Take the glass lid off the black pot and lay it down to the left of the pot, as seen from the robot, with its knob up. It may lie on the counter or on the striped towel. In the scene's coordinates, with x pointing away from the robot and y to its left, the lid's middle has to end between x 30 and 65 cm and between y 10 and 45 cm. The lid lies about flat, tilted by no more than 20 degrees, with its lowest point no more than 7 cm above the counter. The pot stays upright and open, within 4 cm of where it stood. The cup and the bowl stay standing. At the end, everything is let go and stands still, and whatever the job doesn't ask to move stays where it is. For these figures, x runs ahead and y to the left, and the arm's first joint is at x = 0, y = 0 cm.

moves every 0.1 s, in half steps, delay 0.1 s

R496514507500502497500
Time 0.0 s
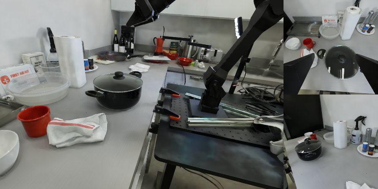C527 R489502393426565517523501597087

R496526515
R491554529496506492500
R484576541497508487500
R478600552496510483500
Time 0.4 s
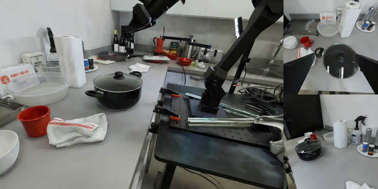C527 R487512398430569519527501596087

R477612556494512482500
R476608550496512483500
R476598545497510485500
R478576533497508487500
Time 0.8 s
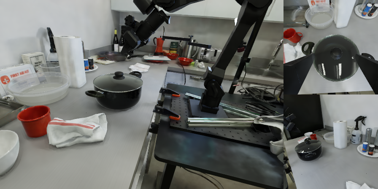C527 R483531407439577520533501594087

R482564524496508489500
R485540511497504495500
R488528508500504497500
R493510505
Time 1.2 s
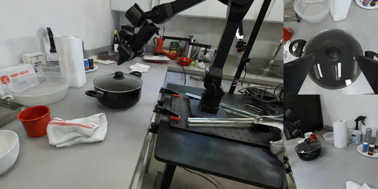C527 R479542411445581521537500593087

R499504502
hold
hold
R497508500
R494518501
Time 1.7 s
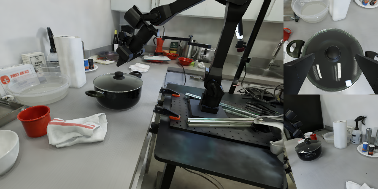C527 R479544412446581522538500593087

R487534503
R483546504
R483546504
R483540504
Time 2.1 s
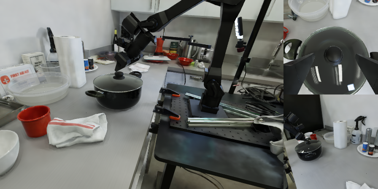C527 R476551412446581522538500593087

R486532504500498500500
R489524504
R493516502
R496512502
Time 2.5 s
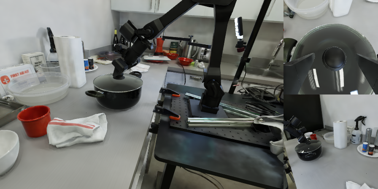C527 R474557413446581522537500593087

R497504503
hold
hold
hold
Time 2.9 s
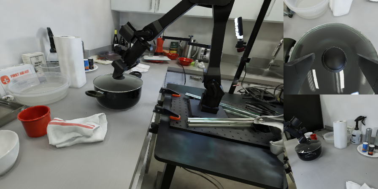C527 R474558413446581522537500593087

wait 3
R500500500500500500460
R498500499500500500460
R500500497500500500460
R500500500500500500460
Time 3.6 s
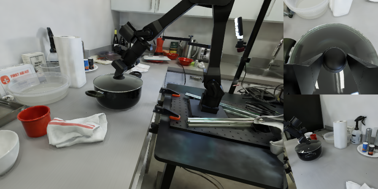C527 R474558413446581522537500593046

R502502501498500499460
R500500500500500500461
R502500501500500500461
R501502498500500500461
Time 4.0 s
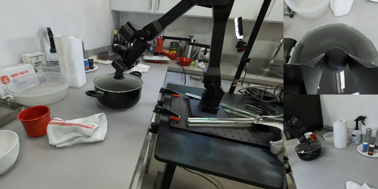C527 R473558413446581521537500593040

R500486500500498500490
R500470500500496500490
R498450499500492500490
R497434500500488503490
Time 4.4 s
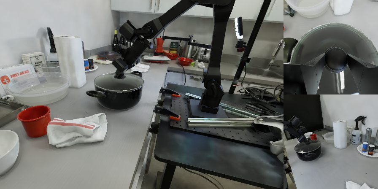C527 R474555413447582520535500594040

R493442474500486503490
R491458445500486503490
R484472403500480503490
R483478379500478503490
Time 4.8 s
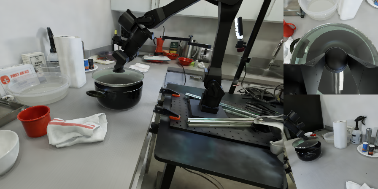C527 R473546403445582514525500597040

R484486362500474503490
R483490358500474503490
R483492358500474503490
R482494355500474503490
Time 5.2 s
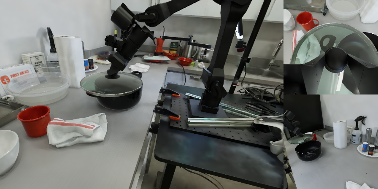C527 R471546378443582505509500600040

R483496358500474503490
R483494358500474503490
R482496355500474503490
R481496354500474503490
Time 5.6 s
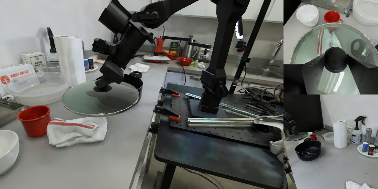C527 R469546350443582495490499600040

R482498355499474502490
R482496355497474503490
R484502357497474503490
R483506358500474503490
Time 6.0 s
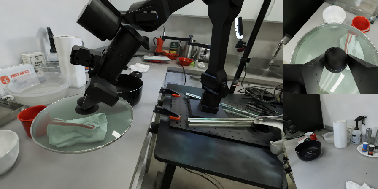C527 R466548321445582485472500596040

R484512369500476503490
R485518384499478502490
R490532419497482503490
R492542447497484503490
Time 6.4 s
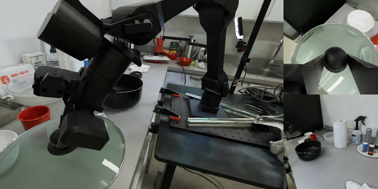C527 R464553297449582476457500591040

R494564476499486502490
R496580489499484502490
R498580496499484502490
R498568496499484502490
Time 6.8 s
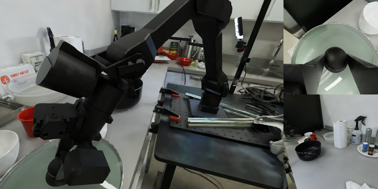C527 R464568293452583471448500586040

R495540496497490503490
R497526497497494503490
R497508495
R498496496
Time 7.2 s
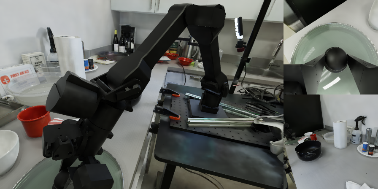C527 R464578293454583468443500582040

R497492497
R495490496
R495490496
R497490495
R497492497
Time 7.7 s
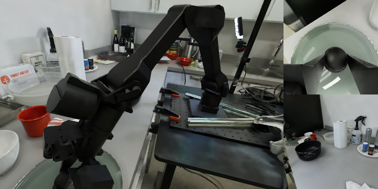C527 R464578293453582468443500582040

R497494497
hold
hold
hold
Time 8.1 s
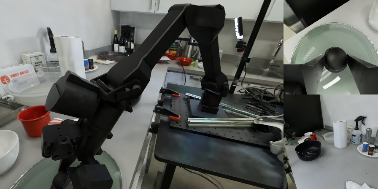C527 R464577292453582467443500582040

hold
R500510500
R500518500
R500524500
R500524500
R502520501
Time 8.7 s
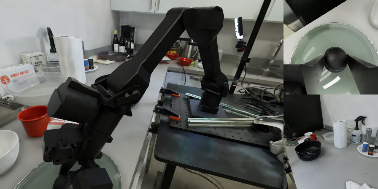C527 R464581292453582467443500582040

R502512501
R502506501
hold
hold
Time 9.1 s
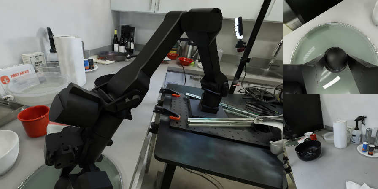C527 R464582292453582467443500582040

hold
R502502501501498498540
R502502501501498498540
R498498499500500500540
R502502501500500500524
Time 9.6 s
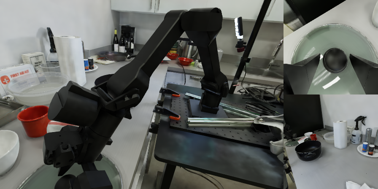C527 R464582292452581466442500582073

R507488504
R515476510
R524444518
R534422525
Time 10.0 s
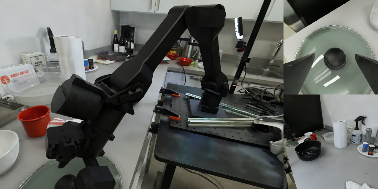C527 R465577293452581466442500582086

R534420525
R529430521
R520454517
R514472512
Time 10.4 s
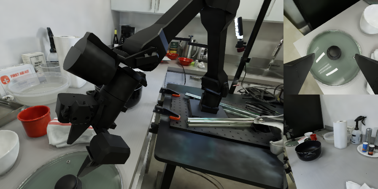C527 R471562297452581466442500582086

R509490505
R505500504
R502504504
R500504503
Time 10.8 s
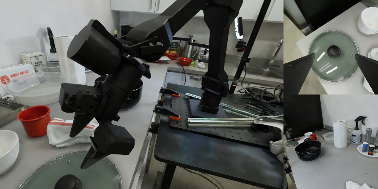C527 R472559298452581466442500582086

R500504503
hold
hold
hold
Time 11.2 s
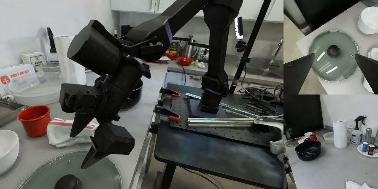C527 R472559298452581466442500582086

hold
hold
hold
hold
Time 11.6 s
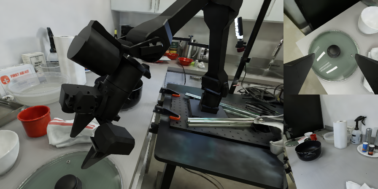C527 R472559298452581466442500582086

hold
hold
hold
hold
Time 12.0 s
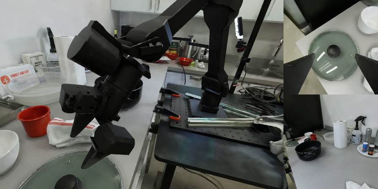C527 R472559298452581466442500582086

done
